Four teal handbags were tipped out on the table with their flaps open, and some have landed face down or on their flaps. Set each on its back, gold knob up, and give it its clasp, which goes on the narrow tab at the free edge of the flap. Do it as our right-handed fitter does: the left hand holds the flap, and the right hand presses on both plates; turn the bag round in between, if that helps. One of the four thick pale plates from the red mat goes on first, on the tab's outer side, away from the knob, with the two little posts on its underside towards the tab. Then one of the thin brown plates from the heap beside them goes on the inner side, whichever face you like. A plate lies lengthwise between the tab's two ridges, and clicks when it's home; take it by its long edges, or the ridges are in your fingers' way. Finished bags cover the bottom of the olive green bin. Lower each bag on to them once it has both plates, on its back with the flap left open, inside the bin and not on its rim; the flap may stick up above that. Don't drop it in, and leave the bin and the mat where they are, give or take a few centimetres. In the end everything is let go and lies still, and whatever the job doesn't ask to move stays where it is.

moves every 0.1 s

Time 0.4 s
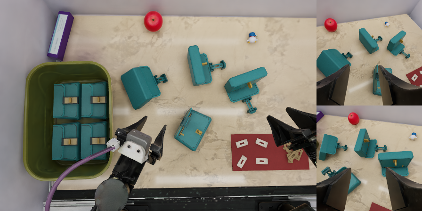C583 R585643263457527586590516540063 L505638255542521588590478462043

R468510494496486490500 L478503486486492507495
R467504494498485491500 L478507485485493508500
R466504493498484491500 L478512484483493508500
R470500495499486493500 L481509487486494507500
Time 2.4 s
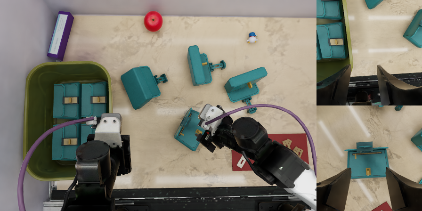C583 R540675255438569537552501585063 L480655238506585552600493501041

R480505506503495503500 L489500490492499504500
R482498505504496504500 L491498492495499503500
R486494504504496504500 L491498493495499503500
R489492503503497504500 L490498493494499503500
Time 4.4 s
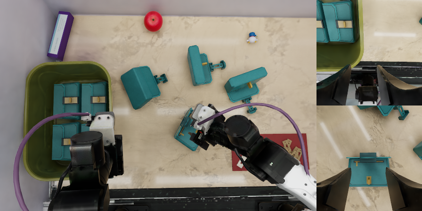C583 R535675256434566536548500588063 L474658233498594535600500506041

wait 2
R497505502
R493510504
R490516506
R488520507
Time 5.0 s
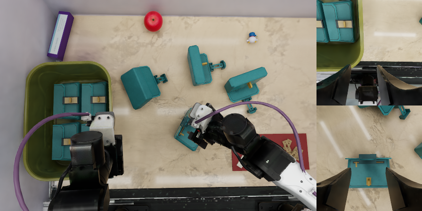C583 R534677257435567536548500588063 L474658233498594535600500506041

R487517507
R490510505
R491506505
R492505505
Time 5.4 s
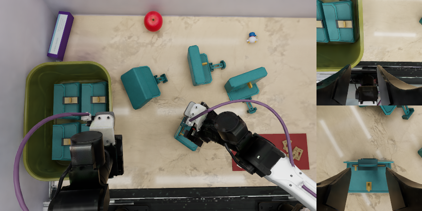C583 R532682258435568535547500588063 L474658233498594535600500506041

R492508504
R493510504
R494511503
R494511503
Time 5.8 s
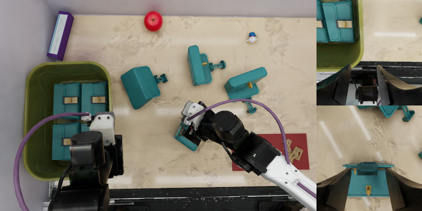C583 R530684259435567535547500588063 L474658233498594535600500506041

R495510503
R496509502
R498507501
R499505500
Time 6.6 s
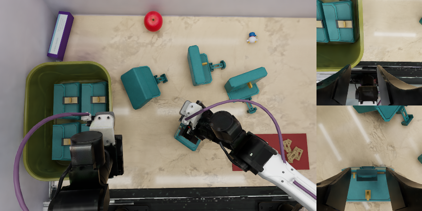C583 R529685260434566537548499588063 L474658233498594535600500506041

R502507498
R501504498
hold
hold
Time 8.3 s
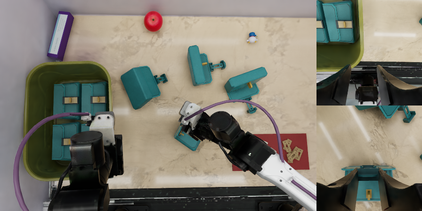C583 R529686259435566536548499588034 L474658233498593535600500506041

R499476501
R499474509497509499490
R498472519497517498490
R498479526497524498490
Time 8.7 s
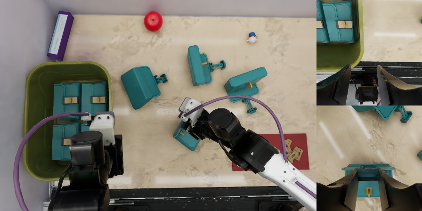C583 R529681261438569538553501585034 L474658233498593535600500506041

R501488529496528497490
R505494526496530497490
R506494525497531497490
R507490526499531498490
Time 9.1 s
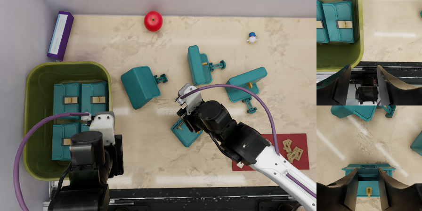C583 R529683267449573545569502573034 L474658233498593535600500506041

R507486526501532499490
R507484526503532500490
R509485524504532500490
R510485522505532500490
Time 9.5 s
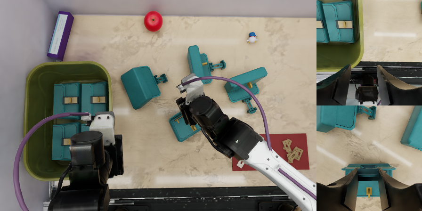C583 R530683274466575557586501551034 L474658233498593535600500506041

R511485521506533500490
R512484520508533500490
R512483519509533500490
R514487517510532501490
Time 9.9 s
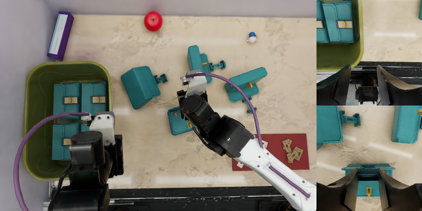C583 R531683279482573566596499527034 L474658233498593535600500506041

R514491516512532501490
R513496512510525501490
R510496510509518500490
R507495509508512501490
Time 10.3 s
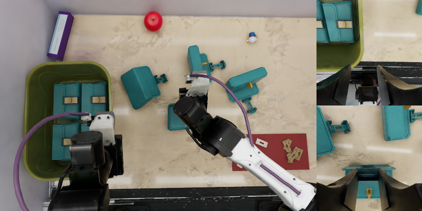C583 R533685280495570571599498510034 L474658233498593535600500506041

R506495508507509501490
R505498507507507500490
R505499507506506500490
R504497506506506500490
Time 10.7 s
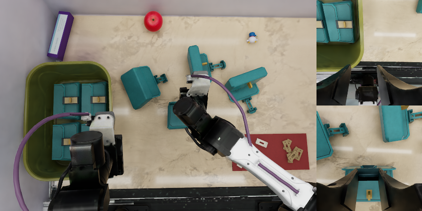C583 R534686281496569572600498507034 L474658233498593535600500506041

R504496505505505500490
R504496503504505500490
R504496503504505500490
R504496503504505500490
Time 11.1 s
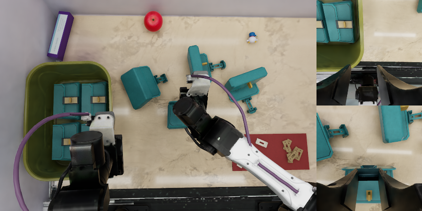C583 R534686282496568573600498507034 L474658233498593535600500506041

R504496503504505500490
R504496502503504500490
R504496502503503500490
R504496502502502500490
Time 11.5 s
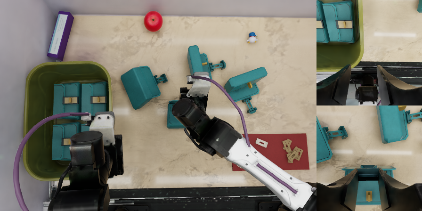C583 R534686282498567574600498504034 L474658233498593535600500506041

R503495502
R503495502
R502495502
R502495502
R501495501
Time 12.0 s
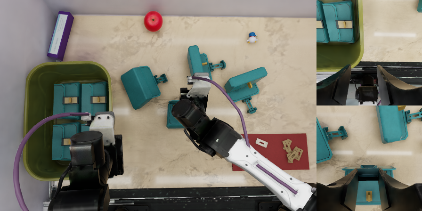C583 R534686281499566575600498503034 L474658233498593535600500506041

R501496501
R501496501
R501496501
R501496501
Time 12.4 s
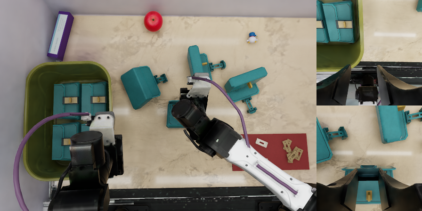C583 R534686281499566575600498503034 L474658233498593535600500506041

R500497501
R500497501
R500497501
R500498500
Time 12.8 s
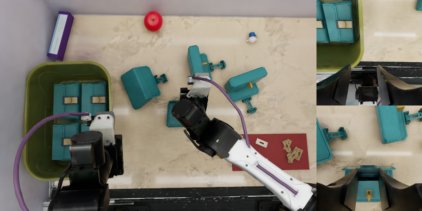C583 R534686282499566575600498503034 L474658233498593535600500506041

R500498500
hold
hold
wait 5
R500499500500500500527 L507505508498493496500
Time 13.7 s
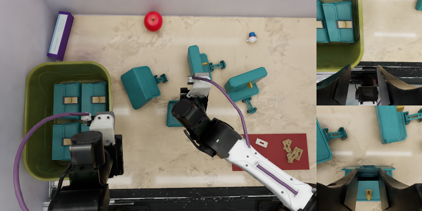C583 R534686282499566575600498503034 L474658233498594535600500506041

R499499500500500500527 L514510516497486492500
R499499500500500500526 L520515523495479489500
L524517527494475488500
R500491494 L528515528495474487500
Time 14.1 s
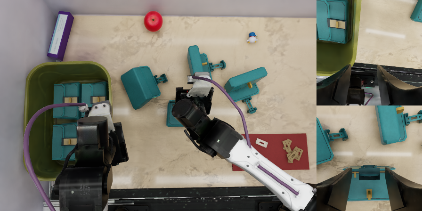C583 R534685282499566576600498503060 L477662239499596529597493524041

R500481488499498500500 L529513528496473488500
R508474479497494496476 L529512527495472488500
R515470472495490493476 L530512526495472488500
R525479470492486488483 L530513526494471488500
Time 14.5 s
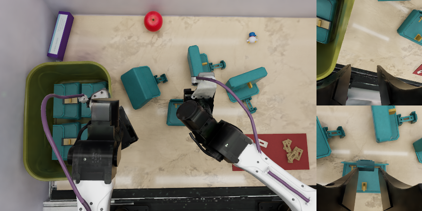C583 R538677279499566575600494506037 L484667248501597524587487548041

R531495469489483485500 L530514524493471489500
R535517469486482481500 L530514524493471489500
R536532470483481479500 L530514524493471490500
R538536473482481479500 L530514523492471490500
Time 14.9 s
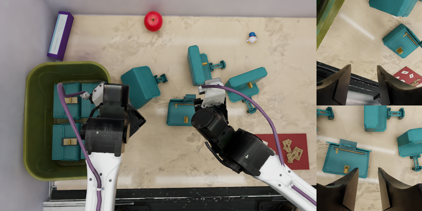C583 R547675271499573569596481522036 L490672256503598519569485570041

R539533475482480481500 L530514523492471491500
R540528474482479483500 L531514522491471492500
R539524473483479484500 L530515521491471493500
R539524473482479485500 L530515520490471493500
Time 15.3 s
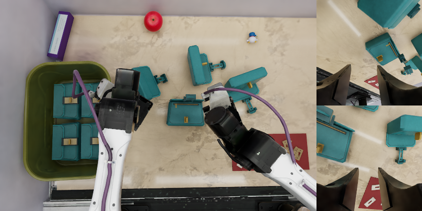C583 R560680266501581558586469541036 L497676265505599514547485587041

R539526472481479485500 L529515517489470494500
R540529471480479486500 L528515516488470495500
R542530470480479487500 L528515513487471495500
R530525475483483491500 L522512505489478497500
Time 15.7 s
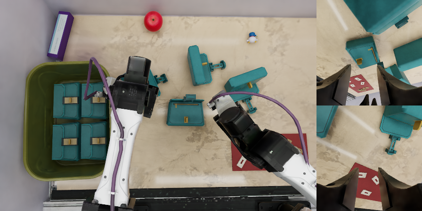C583 R571684261504588548575466557036 L503680274506599511525488596041

R529523475483483492500 L522515503488478497500
R529523475483483493500 L524517503488478498500
R527524475484485494500 L522515503489481498500
R529523475483486495500 L525525499489487499500
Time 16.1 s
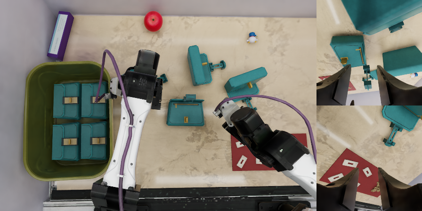C583 R581688256505592538563468570036 L508684280506600507505492600041

R526522476484487496500 L527531494490492499500
R529524474483486496500 L530537494491495500500
R523522476485489497500 L525530493493497500500
R525522474483489498500 L517522492494498500500
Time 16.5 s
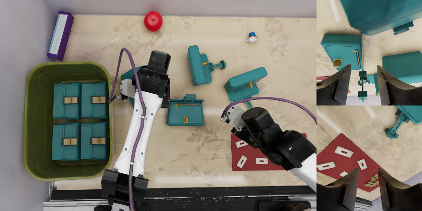C583 R590691252505596528554473580036 L516693281506600503499497600040

R529523473482488499500 L508513490494498500500
R533524470481488499500 L503509488494498500500
R536527468480488499500 L503509487494499500500
R534528468480488501500 L502509487494499500500
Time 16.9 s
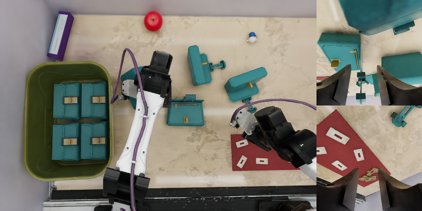C583 R600694248506598519548480586036 L516694282507600503498497600041

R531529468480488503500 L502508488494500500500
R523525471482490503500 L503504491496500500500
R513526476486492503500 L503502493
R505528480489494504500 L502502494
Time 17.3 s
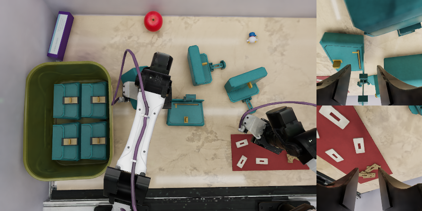C583 R609699243505600508540491591036 L517695280507600500497500600041

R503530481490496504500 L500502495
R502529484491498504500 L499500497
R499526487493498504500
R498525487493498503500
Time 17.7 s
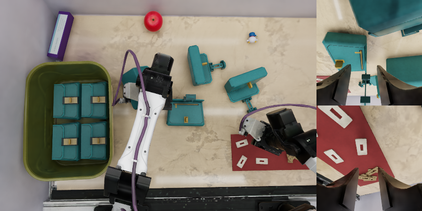C583 R611704242504600505538493592036 L517696279507600499497501600041

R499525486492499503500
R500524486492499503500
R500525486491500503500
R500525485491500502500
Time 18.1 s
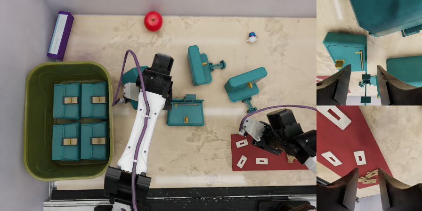C583 R612706242503600506537493593036 L517696279507600499497502600041

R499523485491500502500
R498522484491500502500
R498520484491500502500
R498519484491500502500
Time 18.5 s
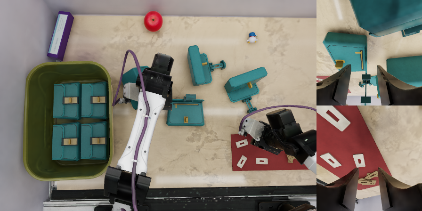C583 R612707242503600506537493593036 L517696279507600499497502600041

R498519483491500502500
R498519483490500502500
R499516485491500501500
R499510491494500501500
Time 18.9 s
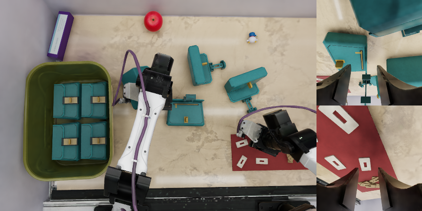C583 R612711239502600499537500593036 L517696279507600499497502600041

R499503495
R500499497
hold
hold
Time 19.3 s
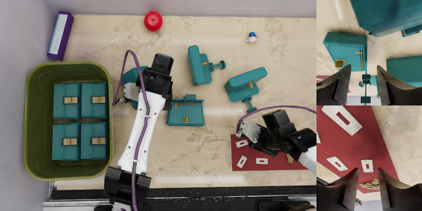C583 R611712238501600498537502593036 L517696279507600498497502600040

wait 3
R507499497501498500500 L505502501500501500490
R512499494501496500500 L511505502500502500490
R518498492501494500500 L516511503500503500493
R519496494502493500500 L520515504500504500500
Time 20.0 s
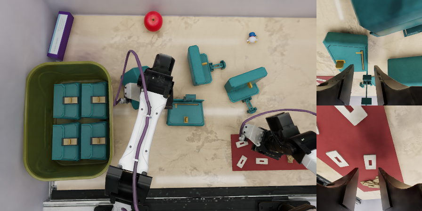C583 R615712235502600496535503594036 L519697278506600497499503600031

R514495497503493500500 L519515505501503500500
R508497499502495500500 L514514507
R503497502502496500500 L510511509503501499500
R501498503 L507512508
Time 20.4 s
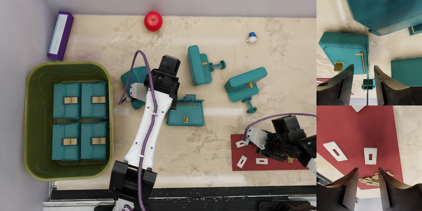C583 R618712234501600496531503595036 L522700278506600497501503600031

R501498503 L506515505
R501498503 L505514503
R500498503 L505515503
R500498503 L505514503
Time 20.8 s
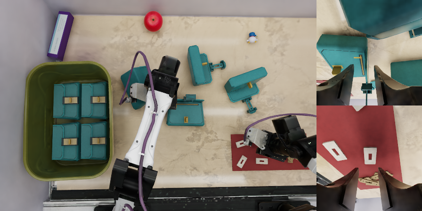C583 R618712234501600496530503595036 L522702278506600497501503600031

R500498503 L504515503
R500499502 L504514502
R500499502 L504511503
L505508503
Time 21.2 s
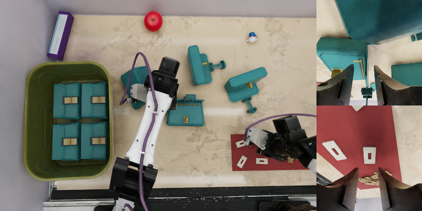C583 R618711234501600497530502595036 L522705278507600497501503600031

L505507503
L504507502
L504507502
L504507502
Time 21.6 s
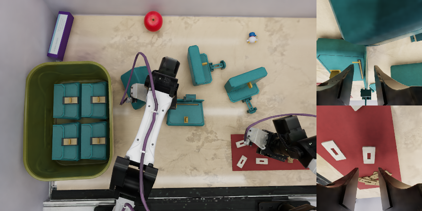C583 R618711234502600498530502595036 L522706279507600497501502600031

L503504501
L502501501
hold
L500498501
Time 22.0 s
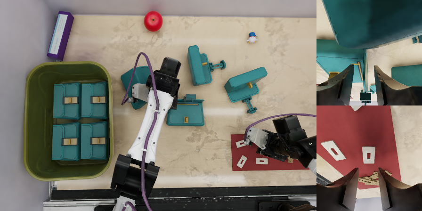C583 R618711234502600498530502595036 L523707279506600497501503600031

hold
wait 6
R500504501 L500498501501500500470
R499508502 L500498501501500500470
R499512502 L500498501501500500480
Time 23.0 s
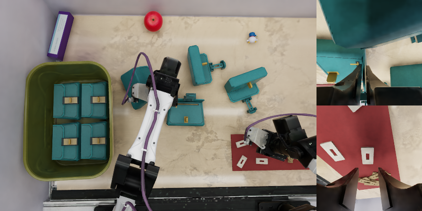C583 R618711235501600499530500595036 L523707279507600498501502600003

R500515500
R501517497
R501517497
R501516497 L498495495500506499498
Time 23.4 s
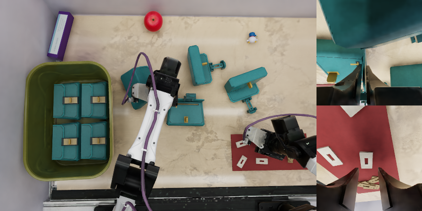C583 R618714236501600500530500595036 L523707279507600498501502600003

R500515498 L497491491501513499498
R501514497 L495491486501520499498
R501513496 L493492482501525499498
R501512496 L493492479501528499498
